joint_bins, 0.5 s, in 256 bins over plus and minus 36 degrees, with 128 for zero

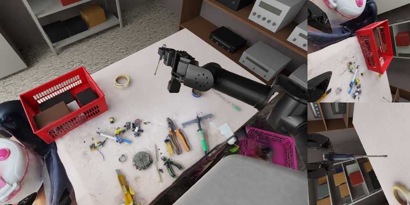R joints -69 -39 70 -74 84 -5 43, 773 -260 243, 92 -10 -39, 21 95 24, 20. L joints 20 9 28 -154 -13 75 -54, 372 330 163, 77 -22 -59, -26 -96 2, 92. Camera 147 61 823, 52 -22 -83, -39 -92 0

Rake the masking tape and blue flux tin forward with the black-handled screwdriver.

139 208 136 198 158 186 119 0 128 128 128 128 128 128 128 255
